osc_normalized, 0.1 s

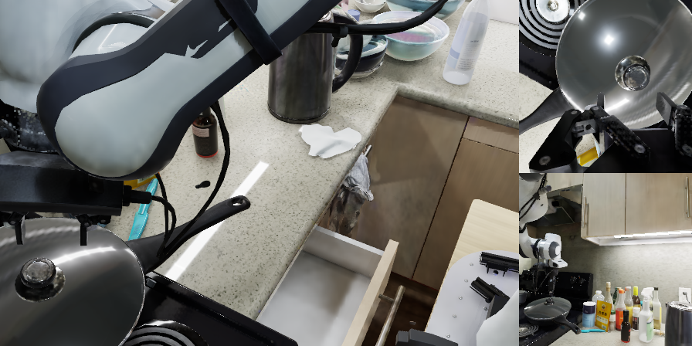R 570 278 220, 19 15 -97, 74 63 24, 66. Camera 166 477 669, 37 -64 -68, -86 -50 0

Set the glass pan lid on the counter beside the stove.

[0.003, 0.007, 0.002, 0.000, 0.000, 0.000, -0.49]
